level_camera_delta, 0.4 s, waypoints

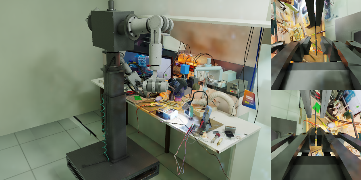R 109 746 1897, -3 68 73, 75 -47 47, 3. L 73 737 1946, 55 84 -4, -76 47 -45, 26. Base. Camera 907, 0 34 94, 100 0 0

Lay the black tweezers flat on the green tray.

R500499501501500500497 L502504500500500500499 B500500501
